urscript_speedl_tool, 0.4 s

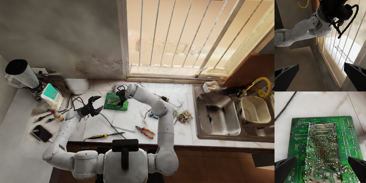R -138 1227 607, -56 82 9, 15 0 99, 89. L -246 1041 505, 85 -44 29, -30 6 95, 89. Camera 1280, 2 87 50, 100 -2 0

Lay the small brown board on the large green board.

speedl(in_tool([-0.052, -0.001, -0.249, 0.00, 0.00, 0.00]), a=5) # right
rq_move(1) # right
speedl(in_tool([0.000, 0.000, 0.000, 0.00, 0.00, 0.00]), a=5) # left
rq_move(0) # left
